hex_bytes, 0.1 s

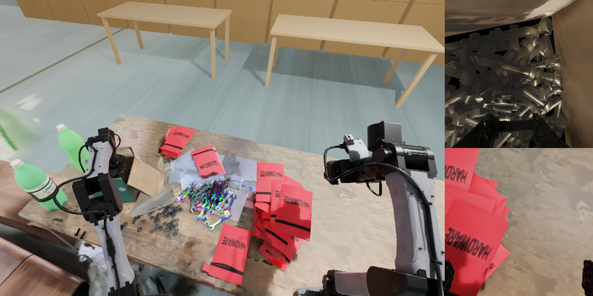R 375 544 415, -4 87 49, 100 1 6, 94. L -478 779 601, -21 96 17, 15 -14 98, 30. Camera 867, 0 71 70, 100 0 0

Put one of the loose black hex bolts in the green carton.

8008008008008008000008017FB80A800800800FFF
